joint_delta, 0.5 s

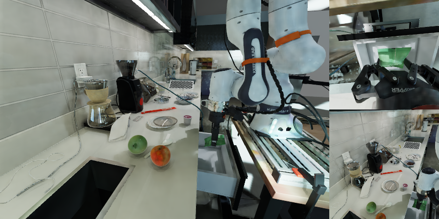R joints 13 17 9 -173 12 189 17, 255 93 -44, -2 0 -100, 12 99 0, 83. Camera 358 720 340, 22 -91 -35, -97 -23 0

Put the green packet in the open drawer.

R518716478583489643508490
